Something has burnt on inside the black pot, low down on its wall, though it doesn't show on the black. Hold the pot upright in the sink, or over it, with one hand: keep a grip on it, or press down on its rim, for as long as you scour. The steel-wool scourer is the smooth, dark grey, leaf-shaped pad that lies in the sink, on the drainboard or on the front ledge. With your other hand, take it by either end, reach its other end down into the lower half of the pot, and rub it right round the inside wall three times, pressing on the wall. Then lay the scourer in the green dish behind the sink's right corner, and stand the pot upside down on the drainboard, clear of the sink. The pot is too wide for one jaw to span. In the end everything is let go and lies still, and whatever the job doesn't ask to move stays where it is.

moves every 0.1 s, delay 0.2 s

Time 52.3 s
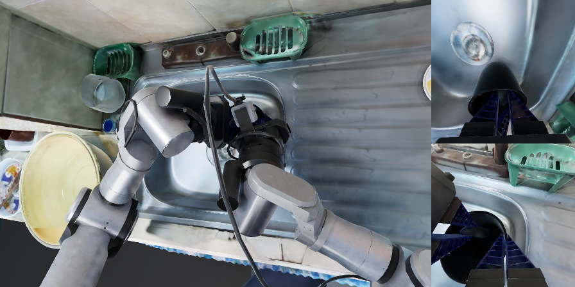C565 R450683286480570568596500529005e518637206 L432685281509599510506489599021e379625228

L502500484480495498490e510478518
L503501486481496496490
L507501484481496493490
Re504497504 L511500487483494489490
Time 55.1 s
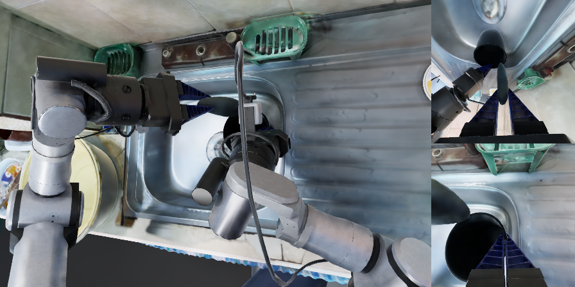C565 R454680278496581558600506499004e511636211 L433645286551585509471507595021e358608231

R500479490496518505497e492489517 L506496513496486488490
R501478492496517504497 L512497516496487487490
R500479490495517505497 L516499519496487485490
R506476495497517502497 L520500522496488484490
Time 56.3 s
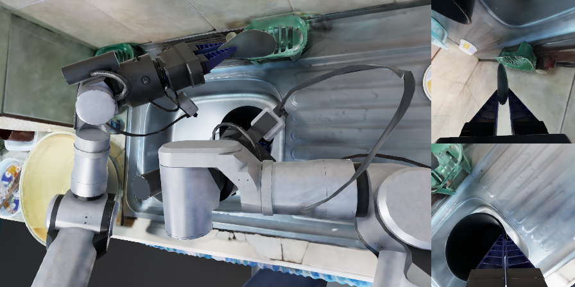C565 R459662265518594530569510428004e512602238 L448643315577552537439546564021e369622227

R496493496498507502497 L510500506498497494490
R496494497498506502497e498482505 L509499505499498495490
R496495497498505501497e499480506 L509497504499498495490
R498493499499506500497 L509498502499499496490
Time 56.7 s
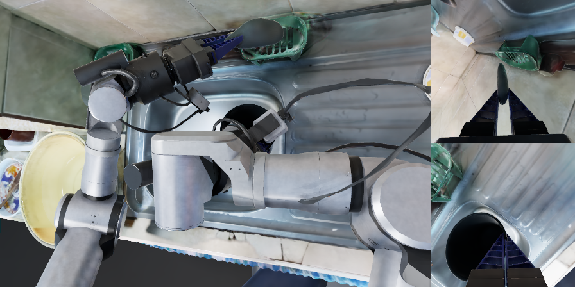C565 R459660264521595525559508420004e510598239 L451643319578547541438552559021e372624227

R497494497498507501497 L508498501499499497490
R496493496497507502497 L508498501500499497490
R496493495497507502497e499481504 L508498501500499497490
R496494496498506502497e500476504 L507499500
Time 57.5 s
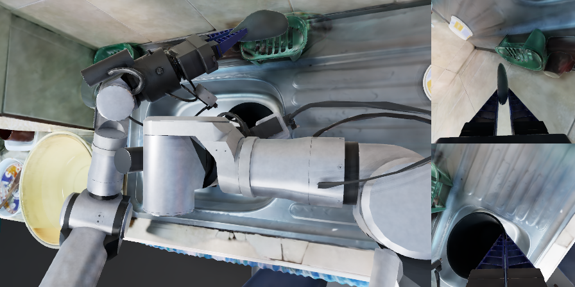C565 R459657262522596515543504410004e510588242 L453643322578543545438555556021e375625227

R497498498 L505498497
R497498498 L504499498
R498499499 L502500499
hold
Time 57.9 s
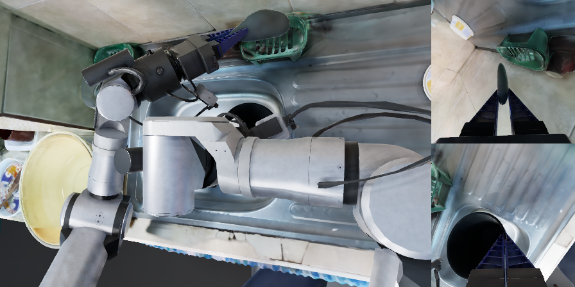C565 R459657262522596515543504410004e510587242 L454642322579542545438556556021e375625227

hold
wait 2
R500496497498508500497
R500492494495515501497
R500489494494518501497
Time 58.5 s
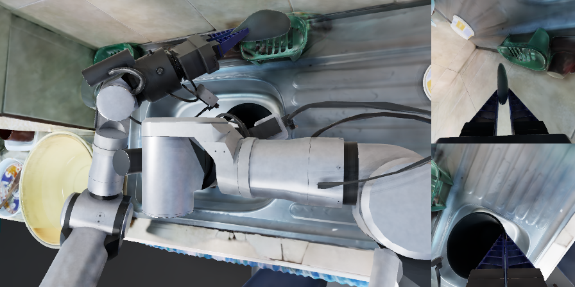C565 R458656261522597514542504409004e509587242 L454642321579542544439556556021e375625227

R500489494494519501497e500482502
R505497495495516502497e507481501
R513504500498513501497
R521512499497508503497
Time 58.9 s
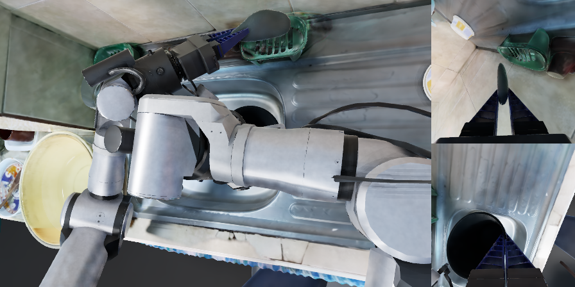C565 R458653257521598500518496402004e510585242 L454642321579542544439556556021e375625227

R523516499497504507497
R524511501496502512497e548498488
R521506502496501517497e552497483
R522505504497501518497
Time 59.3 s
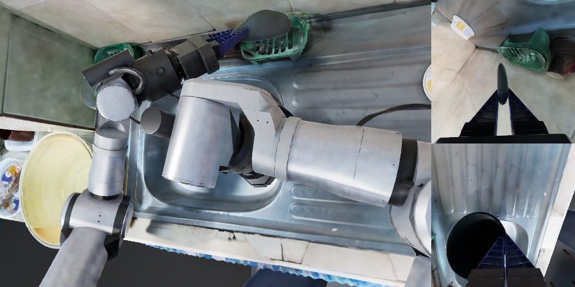C565 R465657257512599494508493401004e521585239 L454642321579542544439556556021e375625227

R520506502496501518497
R517506503496501519497
R518507503496501519497
R519510504496501519497 L502505500499500500490
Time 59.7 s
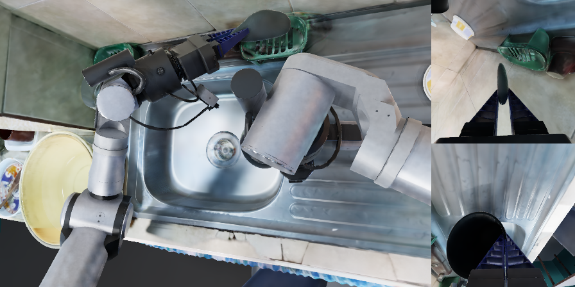C565 R473659258486598490511491401004e541586230 L454642321579542544439556556021e375625227

R517511504495501519497 L504510500
R515511504495502517497 L507516500498501500490
R513510503496502514497 L507517500497501501490
R511509503498502511497 L506516500497501501490
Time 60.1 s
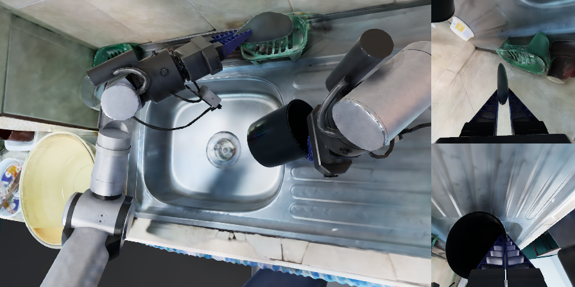C565 R479662259459590484515489402004e551591220 L456645321579543544439557556021e376625227

R508507502498502506497 L504509501
R508507501498501506497 L503508501
R507507501498500507497 L502507501
R507507500498501506497 L502507500
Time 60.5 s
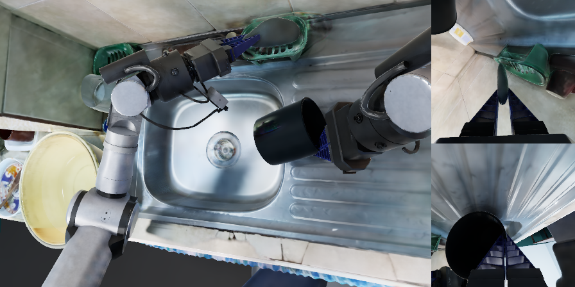C565 R482664260446582483515489402004e553596216 L458651321579545541439558555021e379625228

R506507500498501505497 L501506501499500500490
R506507500498501504498 L501506501
R505506499498501503498 L501504501
R505506499498501503498 L501503500
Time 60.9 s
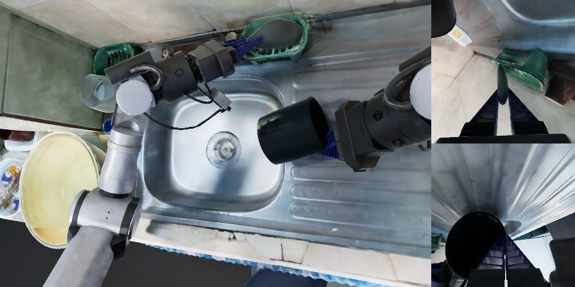C565 R484666261438577482516489402004e553599215 L458654321579545541439558554021e380626228

R506507499498500504498 L501503501
R505507499498500503498 L501502501
R504505499
R503504498
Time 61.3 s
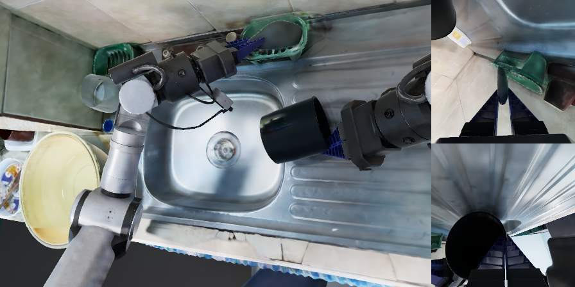C565 R485667261434573481517489402004e552601215 L459656321579545541439558554021e381626228

R503504498
R503504498
R503504498
R503504498
R502504498
R501502499
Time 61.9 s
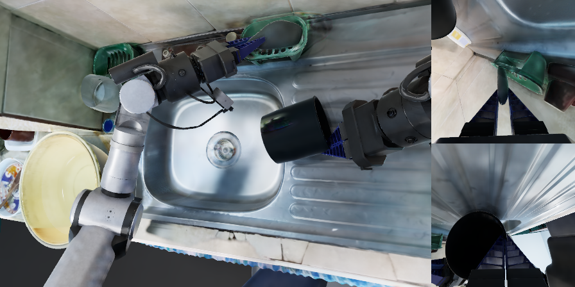C565 R485667261433572480516488402004e551602215 L459656321579545541439558554021e381626228

hold
hold
R501501500500500500527 L500500500500500500523
R501500500500500500527 L500500500500500500523
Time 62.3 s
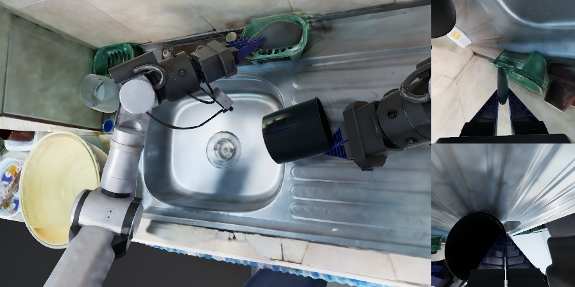C565 R485668261434572480516488402004e551602215 L459656321579545541439558554021e381626228

R498498500500500501520 L500500500500500500519
R497497501
R498497501
R498498501
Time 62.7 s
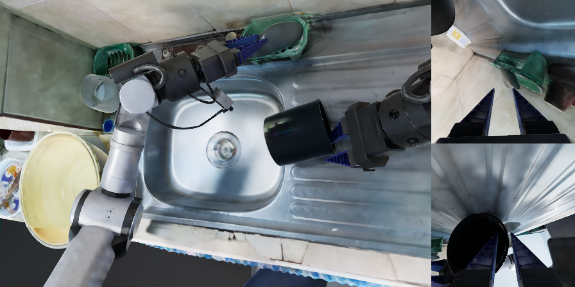C565 R486669260434572480516488402030e551602215 L459656321579545541439558554043e381626228

hold
L497497498
L494495497
L487491494
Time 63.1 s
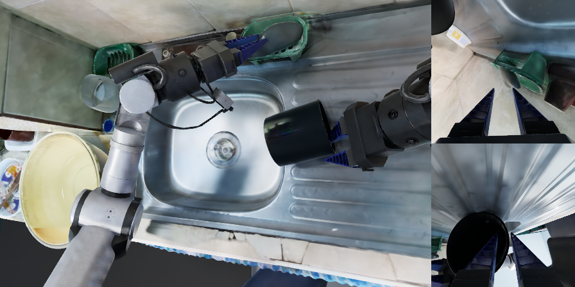C565 R486668260434572480516488402030e551602215 L459655321580545541439558554043e381626228

L482488490
L481486484502502501500
L482488479504504502500
L486496473507506502500
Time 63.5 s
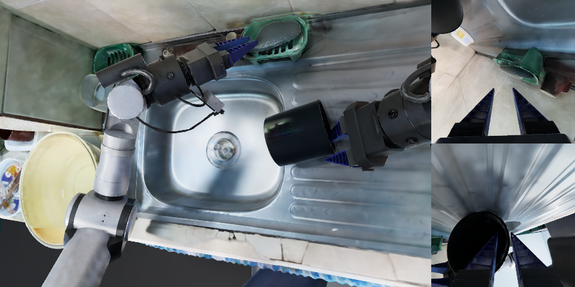C565 R486668260434572480516488402030e551602215 L454651318580545541440558555043e376627226

L491502469510508502500
L495509465511510503500
L498511465512511503500
L499509476507507502500
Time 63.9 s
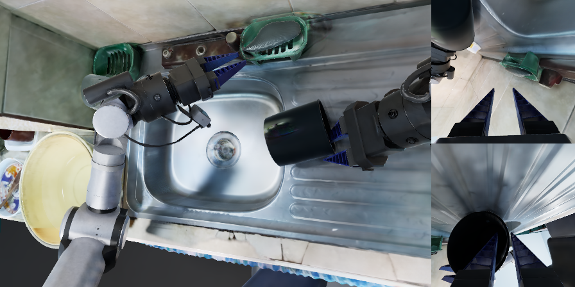C565 R486668261434572480516488402030e551602215 L449649307583542538444549567043e369630218

R503498501 L498509476507506502500
R506496501 L499509469511509502500
R505497501 L498511475507507502500
R509494503501500499500 L498509476507507502500
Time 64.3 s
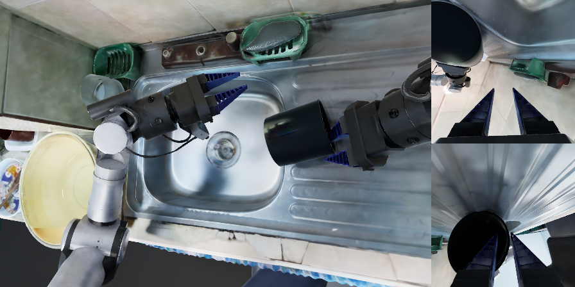C565 R486668261433572480516488402030e551602215 L449652296586539533453536580043e365634211

R513490505 L499509470511510503500
R511492505 L499511476507507502500
R510488506503500496500 L499509476507507502500
R511481509505500493500 L500510468511509502500
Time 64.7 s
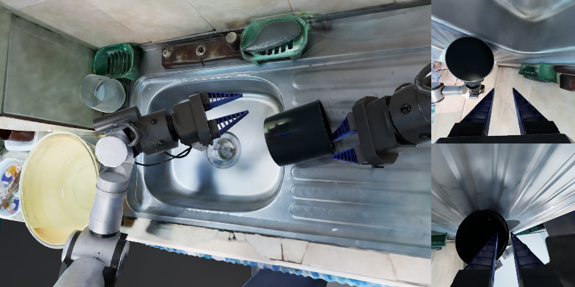C565 R490665262434573481516489402030e552600215 L449656286588537528462524589043e363637204

R508484508505500495500 L499509475507507502500e500506483
R504482511505499492500 L500511479506506502500
R504479514506498489500 L503510479508507501500
R501478514507497491500 L502513479505506501500
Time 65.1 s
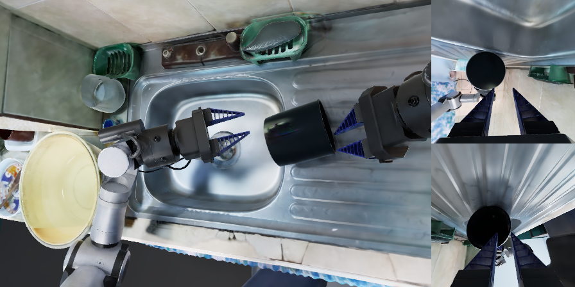C565 R494659265440578485515493401030e554594215 L448660276590536523471511595043e363639198

R502485510504498492500 L504511486503504501500
R502488510503499493500 L504510489502503501500
R501489510503499494500 L504510491502502501500
R501492506502499495500 L503509493501502501500
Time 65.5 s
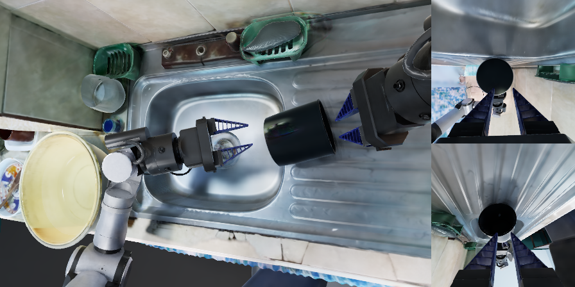C565 R494651271451586490517498401030e554588218 L449663270591536520478503597043e363640194

R500494505501499496500 L502508494501502500500
R501497503501499497500 L501505495
R501497503 L502505496
R502497503500500498500 L503506497
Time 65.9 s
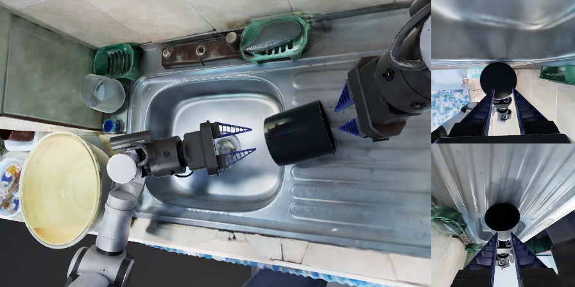C565 R495647274456589492518500402030e552585221 L450666268592536519480500598043e364641193

R502497504501500497500 L503507497
R501498503501500497500 L502507498
R501497503 L503507498
R501499501500499498500 L502505498
